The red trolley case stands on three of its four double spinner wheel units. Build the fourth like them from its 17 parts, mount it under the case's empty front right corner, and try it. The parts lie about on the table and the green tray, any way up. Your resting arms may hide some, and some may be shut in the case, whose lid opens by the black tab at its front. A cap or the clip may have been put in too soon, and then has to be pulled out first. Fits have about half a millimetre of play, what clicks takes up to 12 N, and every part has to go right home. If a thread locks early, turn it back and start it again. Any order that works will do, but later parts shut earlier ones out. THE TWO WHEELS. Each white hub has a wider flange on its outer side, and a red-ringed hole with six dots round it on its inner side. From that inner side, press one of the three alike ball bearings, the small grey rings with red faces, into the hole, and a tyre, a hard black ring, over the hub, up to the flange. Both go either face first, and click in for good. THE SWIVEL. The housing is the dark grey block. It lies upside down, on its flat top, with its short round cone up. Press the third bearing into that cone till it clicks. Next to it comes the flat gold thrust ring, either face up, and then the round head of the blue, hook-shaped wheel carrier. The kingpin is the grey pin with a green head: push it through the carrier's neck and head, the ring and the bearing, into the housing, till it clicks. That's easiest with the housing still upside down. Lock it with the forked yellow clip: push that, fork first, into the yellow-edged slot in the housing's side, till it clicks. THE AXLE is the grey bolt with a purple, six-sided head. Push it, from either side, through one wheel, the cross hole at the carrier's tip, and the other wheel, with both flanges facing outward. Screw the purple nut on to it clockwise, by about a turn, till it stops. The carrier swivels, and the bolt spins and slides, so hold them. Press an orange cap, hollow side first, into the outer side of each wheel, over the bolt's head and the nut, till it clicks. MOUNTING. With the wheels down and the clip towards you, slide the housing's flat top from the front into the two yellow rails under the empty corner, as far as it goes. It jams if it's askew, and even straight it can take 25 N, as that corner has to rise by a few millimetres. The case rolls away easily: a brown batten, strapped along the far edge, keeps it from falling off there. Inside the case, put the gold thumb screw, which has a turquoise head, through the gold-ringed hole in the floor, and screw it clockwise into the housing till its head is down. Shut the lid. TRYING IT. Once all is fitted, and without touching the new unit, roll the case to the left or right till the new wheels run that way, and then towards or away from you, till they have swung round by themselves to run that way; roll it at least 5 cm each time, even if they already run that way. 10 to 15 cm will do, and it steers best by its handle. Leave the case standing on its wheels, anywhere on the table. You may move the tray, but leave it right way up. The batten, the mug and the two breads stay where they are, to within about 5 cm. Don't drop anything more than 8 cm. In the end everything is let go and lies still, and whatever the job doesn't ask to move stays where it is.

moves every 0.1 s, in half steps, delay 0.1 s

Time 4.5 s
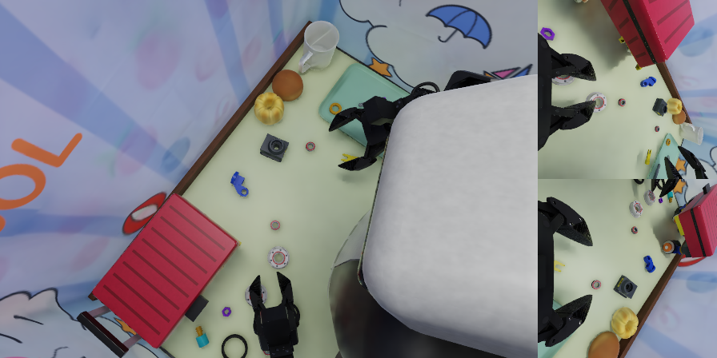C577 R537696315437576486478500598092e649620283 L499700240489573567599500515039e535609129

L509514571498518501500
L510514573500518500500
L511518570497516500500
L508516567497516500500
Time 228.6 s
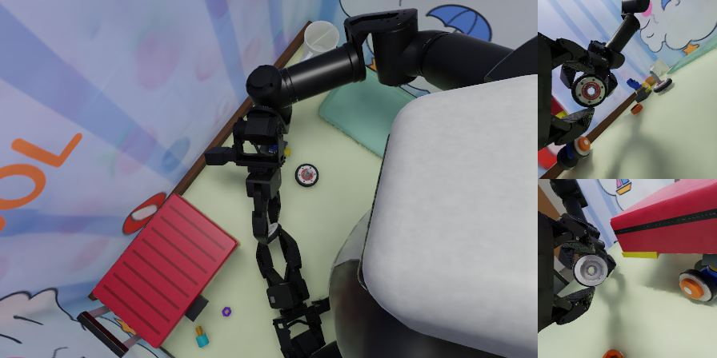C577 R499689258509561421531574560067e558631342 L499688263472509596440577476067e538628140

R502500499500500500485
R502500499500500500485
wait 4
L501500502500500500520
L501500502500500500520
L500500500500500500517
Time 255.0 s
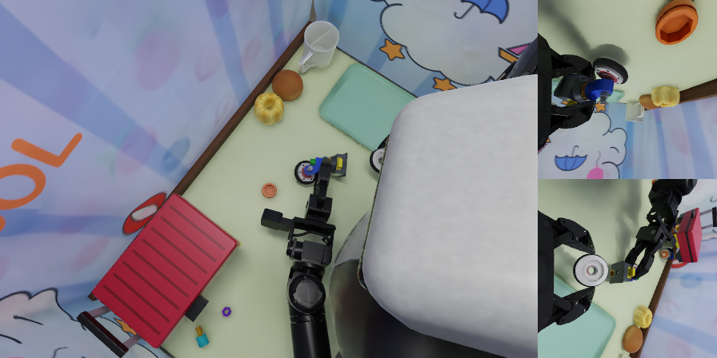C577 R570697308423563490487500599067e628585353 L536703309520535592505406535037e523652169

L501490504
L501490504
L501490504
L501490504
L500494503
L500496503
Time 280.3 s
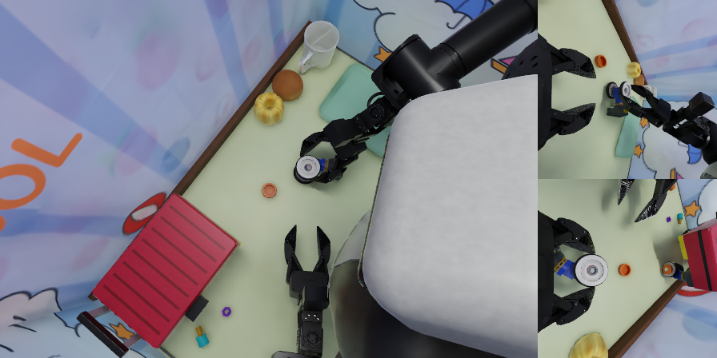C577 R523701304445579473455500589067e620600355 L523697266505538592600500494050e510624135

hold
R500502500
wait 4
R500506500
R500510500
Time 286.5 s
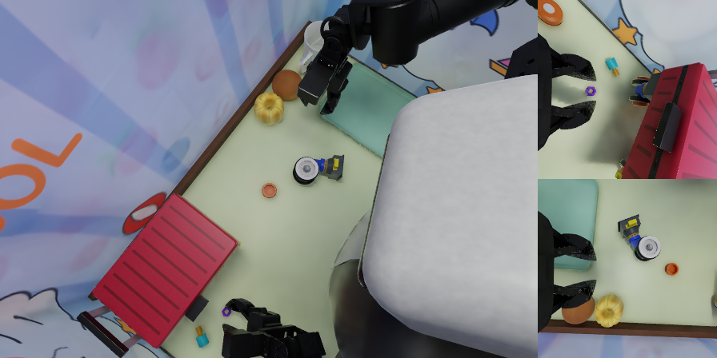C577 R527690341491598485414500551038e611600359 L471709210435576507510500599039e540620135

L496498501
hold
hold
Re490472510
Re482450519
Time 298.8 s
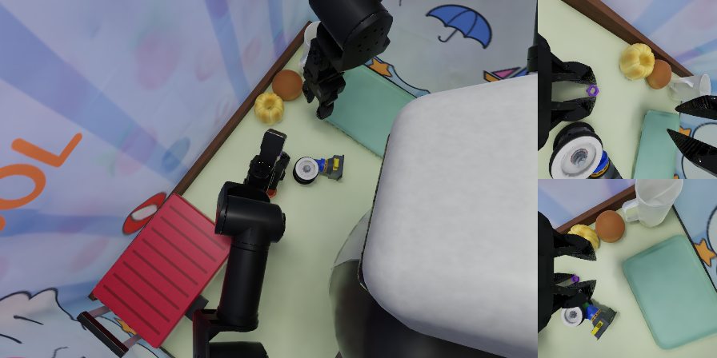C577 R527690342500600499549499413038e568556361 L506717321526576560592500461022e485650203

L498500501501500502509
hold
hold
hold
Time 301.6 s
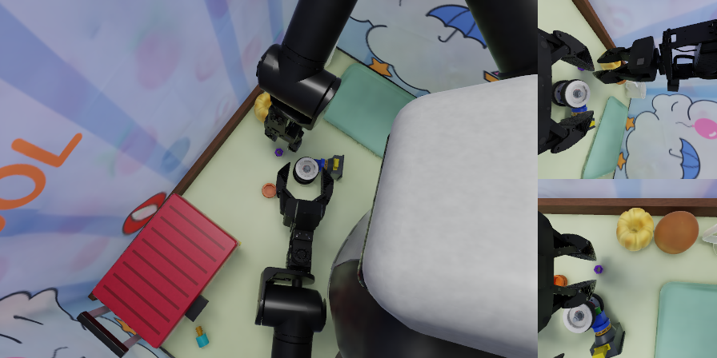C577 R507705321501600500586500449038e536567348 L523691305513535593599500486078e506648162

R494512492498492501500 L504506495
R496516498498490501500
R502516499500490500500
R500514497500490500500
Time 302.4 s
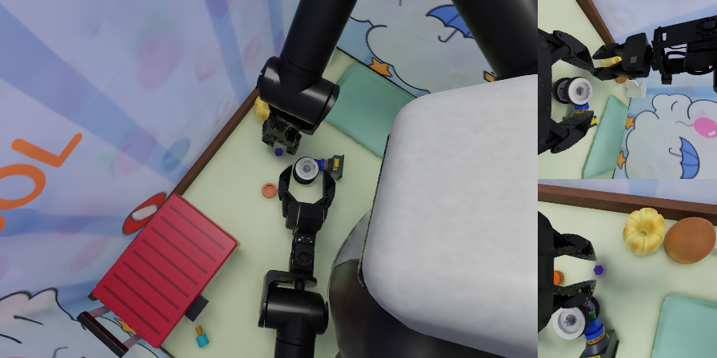C577 R506710320500600500592500461038e535571348 L524692305513535593599500486078e507648161

R500504497
hold
hold
R498518501500504500500 L502518506
R498532501500506500500 L503532513501498502500
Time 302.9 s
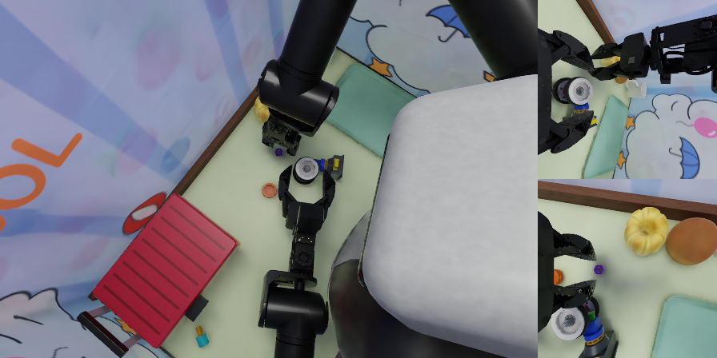C577 R505711320500600500592500461038e534572347 L524692305513535593599500486078e507648161

R500528497 L505528514
R502520496 L504520509
R499516498e506522508 L503520508
R499516498e509522508 L502520506
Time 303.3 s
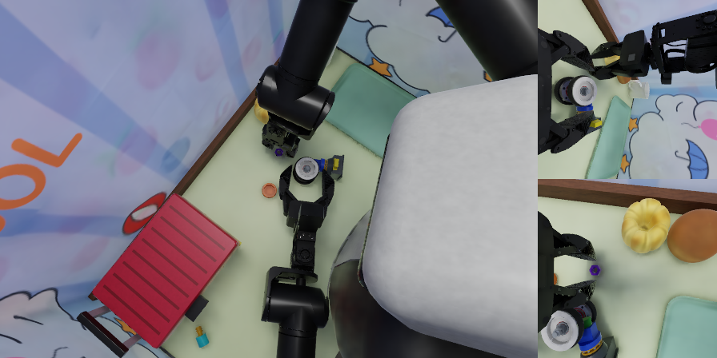C577 R505716321500600501591500459038e534577347 L524698306512535593599501487078e509649163

R499512496 L502516506
R499506496 L501506504
L502506503
L502506503
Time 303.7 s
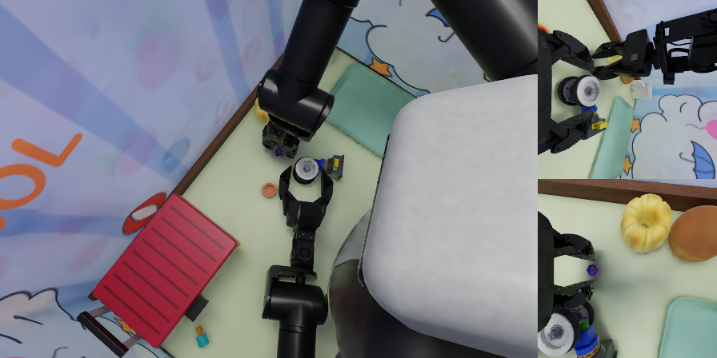C577 R506718320500600500591500459038e534580348 L524701307512535593599501487078e509650165

L502510503
Re509508508 L501508504
Re510510510 L501508504
L501504504
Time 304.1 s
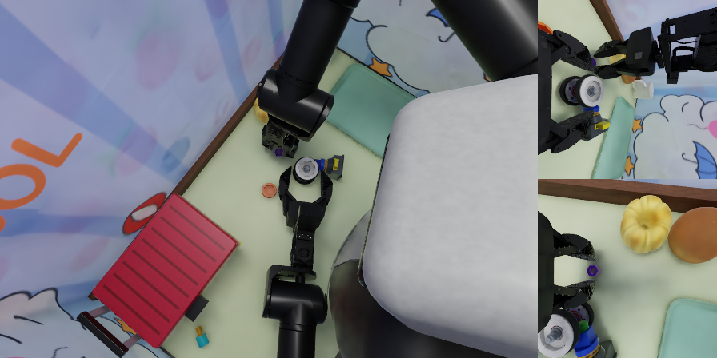C577 R505718321500600500591500459038e535580349 L524703307512535593599501487078e509650165

R502500499500500500470 L502500503502500499492
R500500500500502500470 L502496503502500499492
R500500500500500500477 L502496503500500500494
R498500501500500500488 L502498503
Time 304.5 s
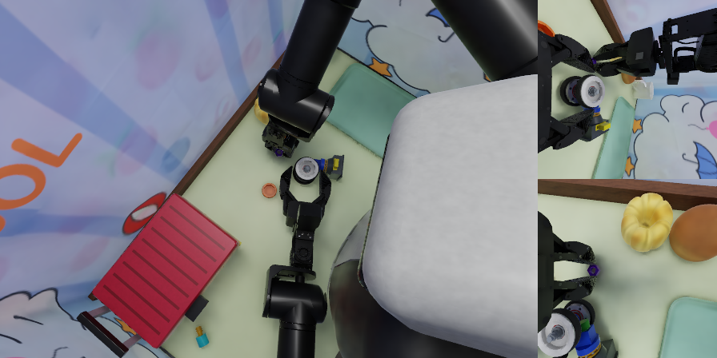C577 R505718320500600500591500458021e535581349 L524704307512535593599501487071e509650166

R500500503500500500488 L502496503
R500500500500502500488
hold
L500498500500500500481
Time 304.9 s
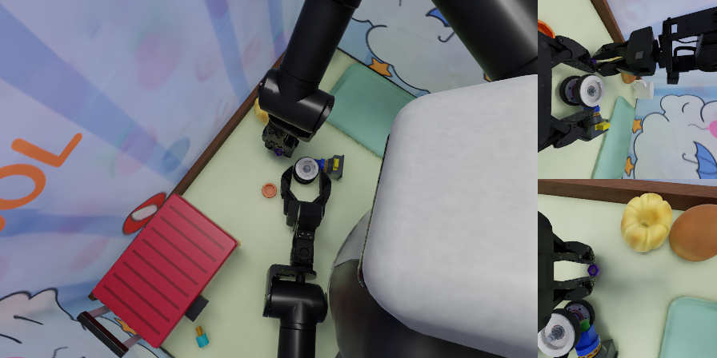C577 R505718320500600500591500458021e536581349 L524704307512534593599500487071e510650166

L500498500500500500481
L500500500500500500485
L500500500500500500486
L500500500500500500486
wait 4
R501470502 L499502498
R501440502 L500504497
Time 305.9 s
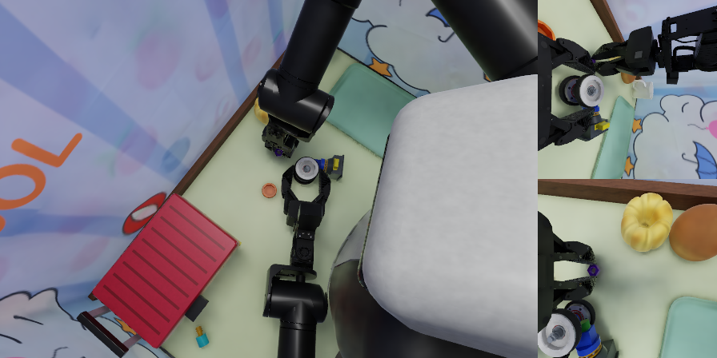C577 R506716320501600500591499458021e536579350 L524703307512534593599500487067e510650166

R493422500 L500506497
R493446500 L500506497
R501448494498494501490 L499508496497502500490
R513438490500490500490 L501510494
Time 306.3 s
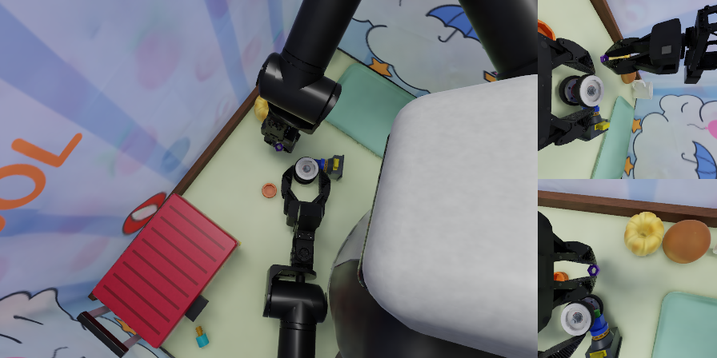C577 R506704320501600499591499459021e539570351 L525703307512534593599500487067e510650166

R508428491501488502490 L500512493
R525450476500476500490e506444488 L500512493
R539474465500464500490e497456482 L500512493
R554490459502460499490 L500512493
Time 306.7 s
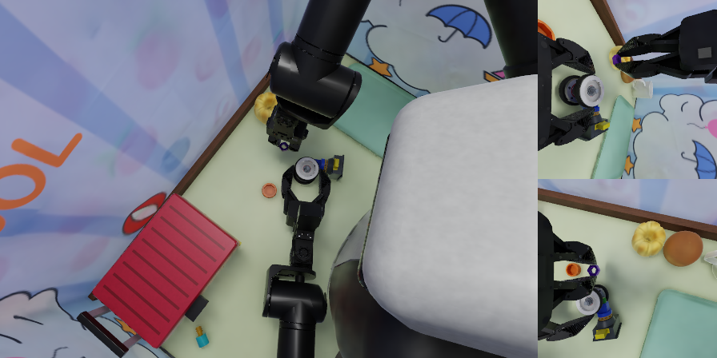C577 R510694315500600500597500474022e541561350 L525703307513534593599500487067e509650166

R552492460500462500490 L500512493
R535496473499476498490 L498512494
R528496481500480497490 L498510494
R527496479500478500490 L498510494
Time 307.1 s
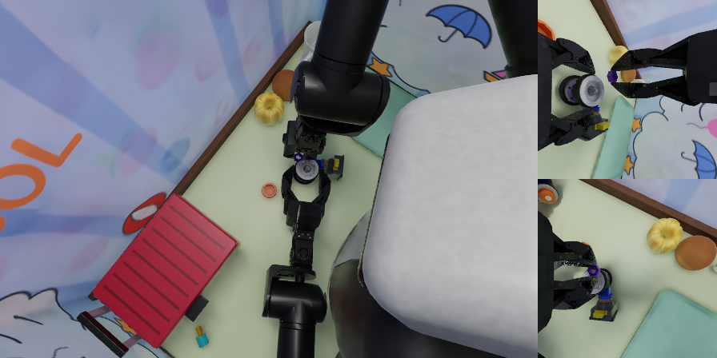C577 R517693309500600500600500493022e539557347 L525703307513534593599500486067e509650166

R532496476500478500490 L499510496
R524498482502482499490 L499510496
R514504489502488499490 L499510496
R508510494500492500490e498516507 L499510496
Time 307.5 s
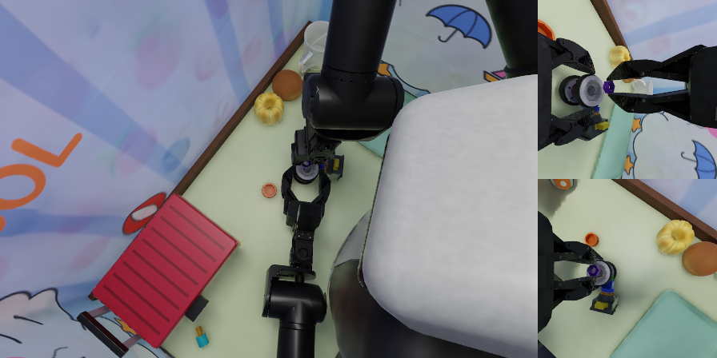C577 R522693305500600500600500506022e538557346 L525703307513534593599500486067e509650166

R509512496e500522510 L499510496
R511512491499496498490 L499510496
R507510492 L499510496
R506510495500496500490 L499510496
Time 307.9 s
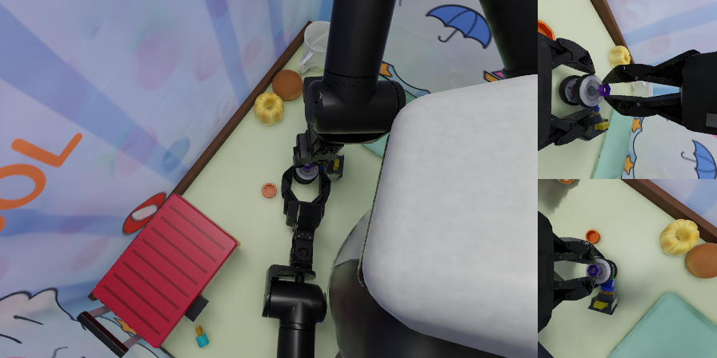C577 R523695304500600500600500509022e537560346 L525703307513534593599500486067e509650166

R506510498 L498510494
R504508499e504516509 L499510496
R503504500e506516511 L499510496
R502502496 L499510496
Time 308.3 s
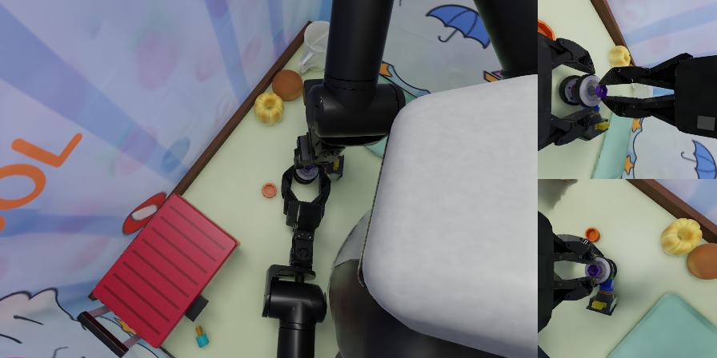C577 R523697304500600500600500509022e537562347 L525703307513534593599500486067e509650166

R502500496 L499510496
L499510496
L499510496
L499510496
L499510496
L499510496
L499510496
L499510496
L499510496
L499510496
L499510496
L499510496
Re485480481 L499510496
Re472462461 L499510496
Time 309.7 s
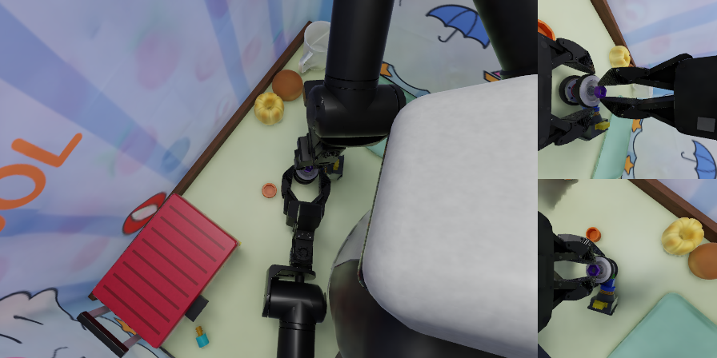C577 R524697303501600499600500510022e536561345 L525703307513534593599500486067e509650166

R497500510e468456449 L499510496
R499500508e467456444 L498510494
R499500506e466456436 L499510496
R498500504e469460436 L499510496
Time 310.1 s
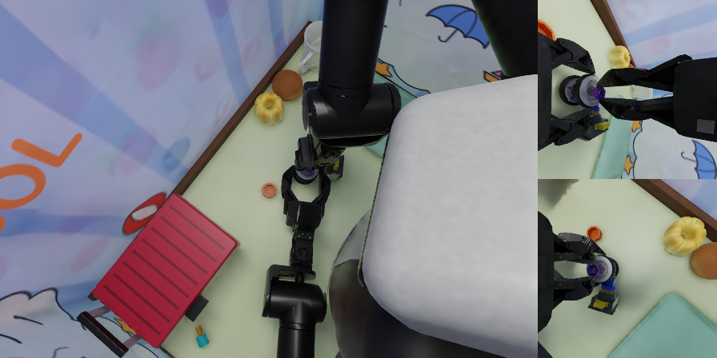C577 R524697303501600499599499510022e532556339 L525703307513534593599500486067e509650166

R496498505 L499510496
R497498502 L499510496
L499510496
L499510496
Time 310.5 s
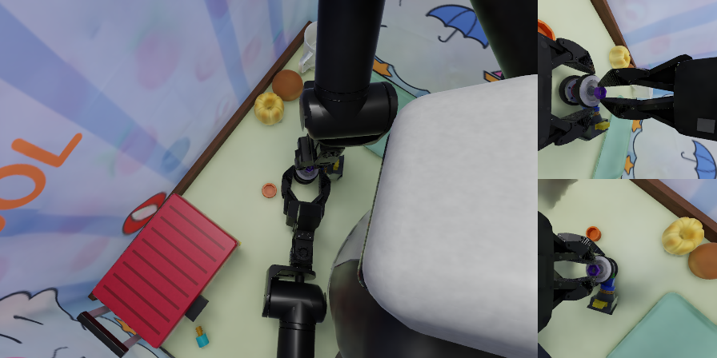C577 R524697304501600500599499510022e529552334 L525703307513534593599500486067e509650166

L499510496
L499510496
L499510496
L499510496
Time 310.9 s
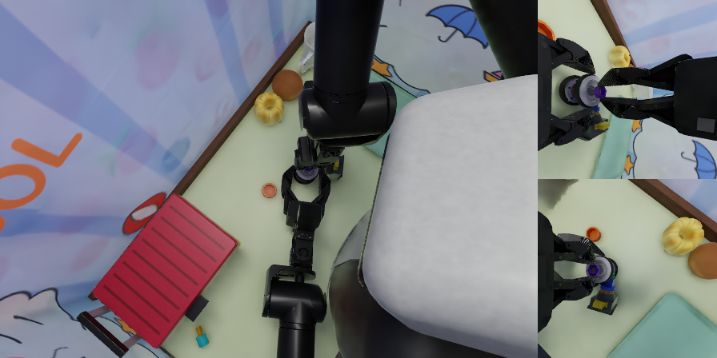C577 R524697304500600500600500510022e528551332 L525703307513534593599500486067e509650166

L499510496
L499510496
L499510496
L499510496
L499510496
R500502503 L499510496
R496502505 L499510496
R497504502e516520533 L499510496
Re520528543 L499510496
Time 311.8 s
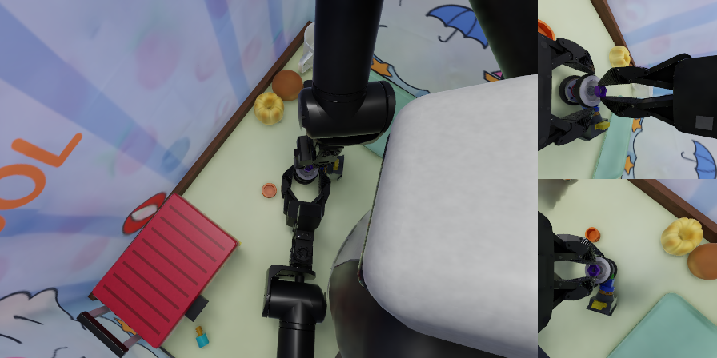C577 R523697306500600501600500510022e528552333 L525703307513534593599500486067e509650166

R504504489 L499510496
R504504492 L499510496
R502504496e510518520 L499510496
Re510516520 L499510496
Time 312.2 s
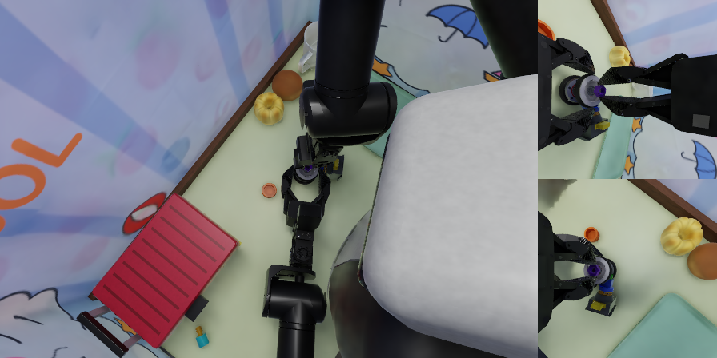C577 R523698305500600501600500510022e531555338 L525703307513534593599500486067e509650166

R504500492 L499510496
R502500496 L499510496
L499510496
L499510496
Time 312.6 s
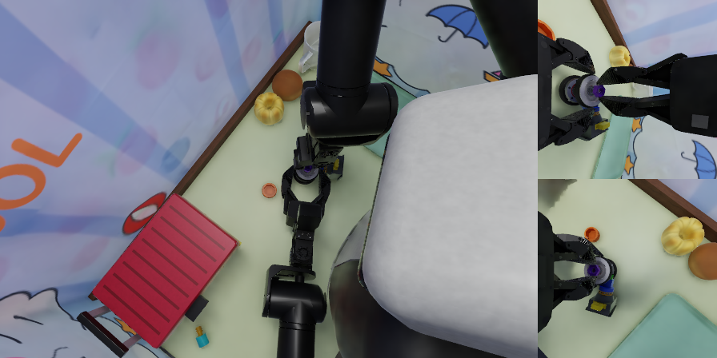C577 R523698304500600500600500510022e532557340 L525703307513534593599500486067e509650166

L499510496
L499510496
L499510496
L499510496
L499510496
L499510496
L499510496
R502500499 L499510496
L499510496
Re514518522 L499510496
R502502499e518524529 L499510496
R502504493 L499510496
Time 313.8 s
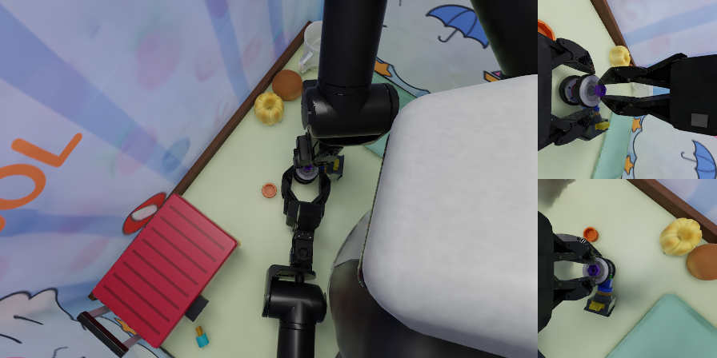C577 R523698304500600500600500509022e533558342 L525703307513534593599500486067e509650166

L499510496
R500504503 L499510496
R500504503e515524523 L499510496
R499504506e518526527 L499510496
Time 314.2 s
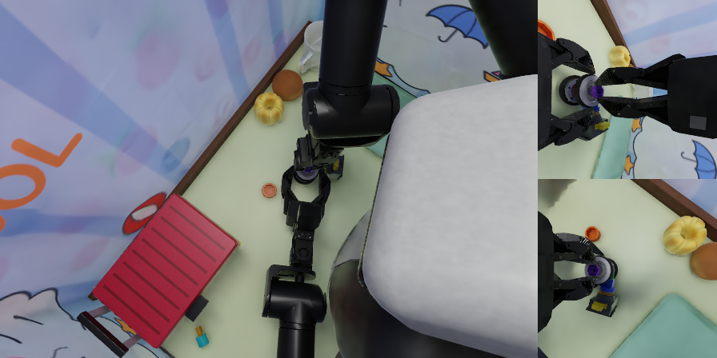C577 R524698304500600499600500510022e533560343 L525703307513534593599500486067e509650166

R500504503 L499510496
R500504503 L499510496
R501504504 L499510496
R501504504 L499510496
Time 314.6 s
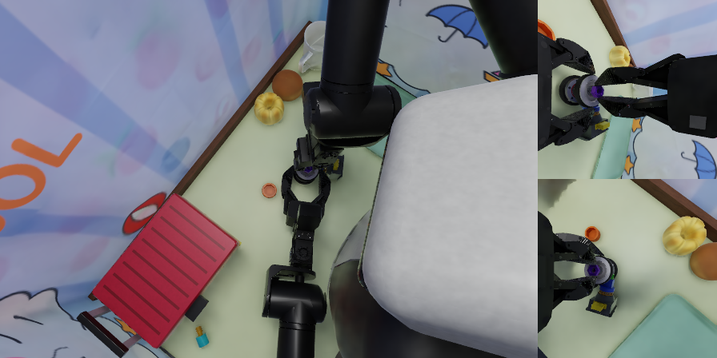C577 R524698304500600499600500510022e534561345 L525703307513534593599500486067e509650166

R501504504 L499510496
R501504504 L499510496
R500504503 L499510496
R500504503 L499510496
R501504504 L499510496
R501504504 L499510496
R501504504 L499510496
R501504504 L499510496
R501504504 L499510496
R501504504 L499510496
R501496504 L499510496
R501488504 L499510496
R499484506507498500490 L499510496
R496484505514500502490 L499510496
R496492501510500503490e498524507 L499510496
R499500496e510528520 L499510496
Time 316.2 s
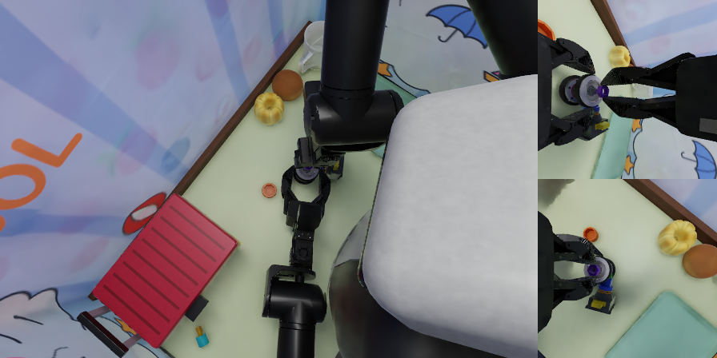C577 R524696305500600506599500510022e533561344 L525703307513534593599500486067e509650166

R499504498 L499510496
R498504501 L499510496
R496504505 L499510496
R498506507 L499510496
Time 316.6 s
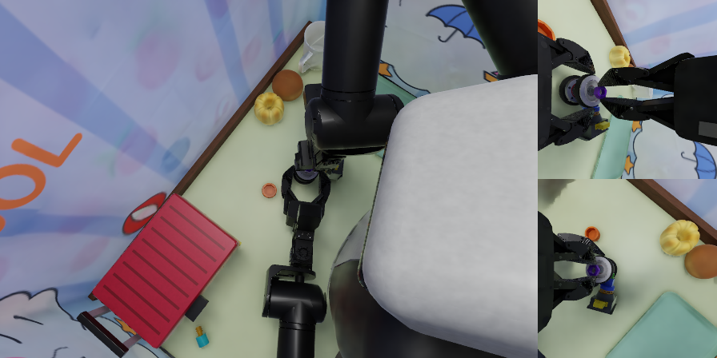C577 R524697304500600505599499510022e534564345 L525703307513534593599500486067e509650166

R498504507e512518516 L499510496
R499502506e512516516 L499510496
L499510496
R498498504 L499510496
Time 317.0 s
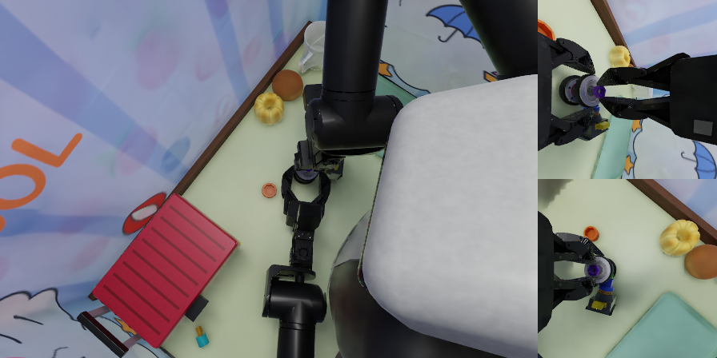C577 R524697304500600505599499510022e534566346 L525703307513534593599500486067e509650166

R498498504 L499510496
R498498504 L499510496
L499510496
L499510496
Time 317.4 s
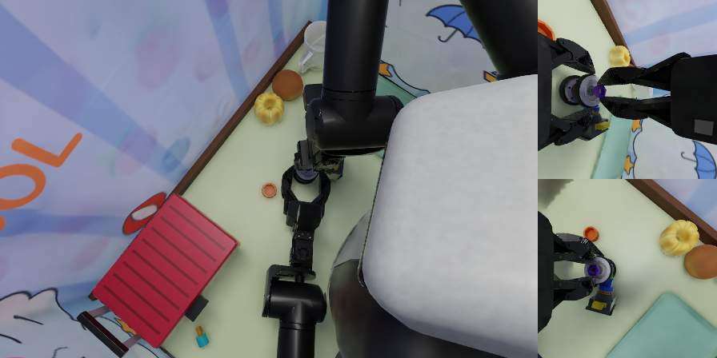C577 R524697304500600505600500510022e535566346 L525703307513534593599500486067e509650166

L499510496
L499510496
L499510496
L499510496
L499510496
R498502501 L499510496
L499510496
R501504502 L499510496
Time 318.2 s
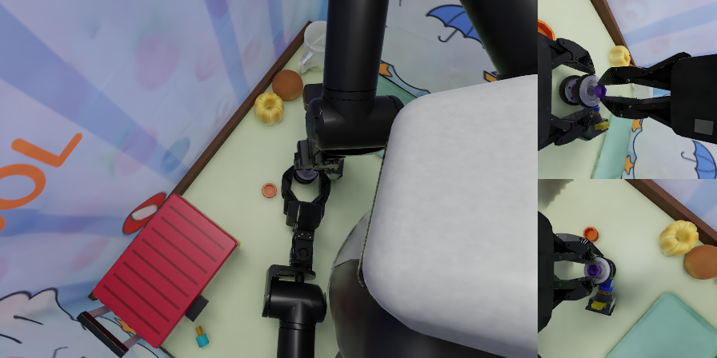C577 R523697304500600505600500510022e535567347 L525703307513534593599500486067e509650166

R501504502 L499510496
L499510496
Re505508506 L499510496
Re505508506 L499510496
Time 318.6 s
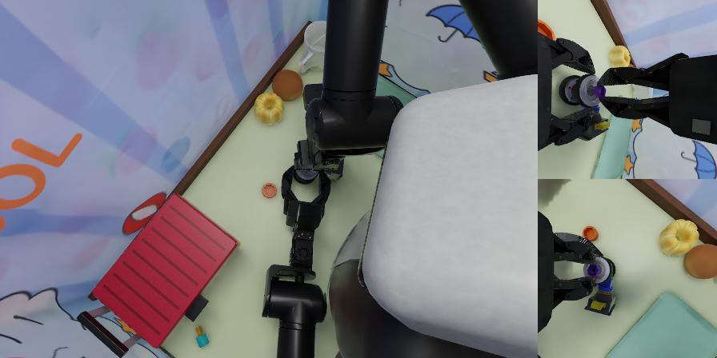C577 R524698305500600505600500510022e535567347 L525703307513534593599500486067e509650166

L499510496
L499510496
L499510496
L499510496
L499510496
L499510496
L499510496
L499510496
L499510496
L499510496
L499510496
R500502497 L499510496
L499510496
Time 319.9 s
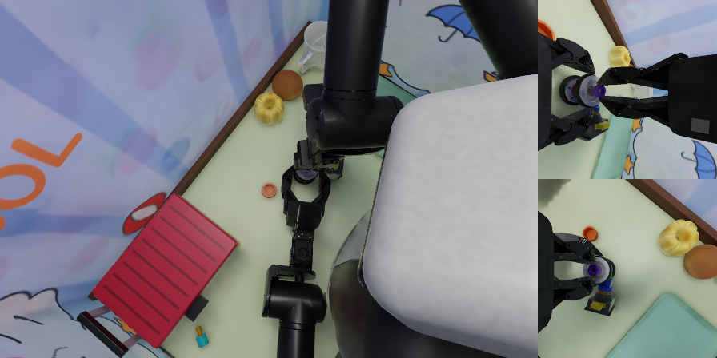C577 R524698305500600505600500510022e535568347 L525703307513534593599500486067e509650166

R500502500 L499510496
R498504501 L499510496
R498504501 L499510496
R500504500e506512508 L499510496
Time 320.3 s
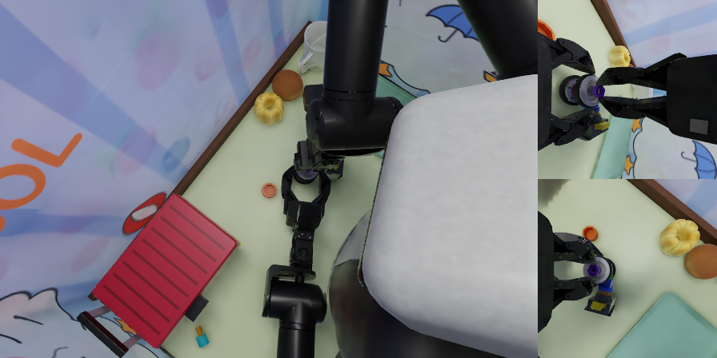C577 R524698304500600505600500510022e535569348 L525703307513534593599500486067e509650166

R500504500e507514510 L499510496
R502504499 L499510496
R500504500 L499510496
L499510496
